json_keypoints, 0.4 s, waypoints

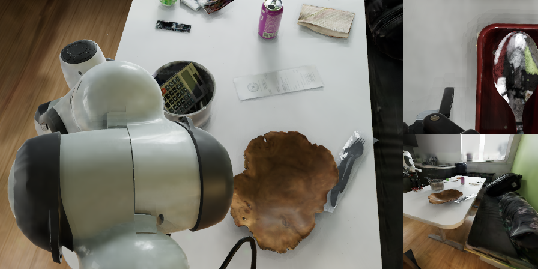R 438 454 36, -1 0 -100, -26 97 0, 88. Camera 133 -4 959, 42 26 -87, 53 -85 1
{"arm": {"points": [438.9, 454.3, 156.4, 452.1, 402.3, 36.3, 424.3, 506.5, 36.6]}}

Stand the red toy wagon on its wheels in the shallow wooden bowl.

{"arm": {"points": [439.1, 454.9, 156.1, 452.0, 405.5, 35.7, 425.4, 505.7, 36.4]}}
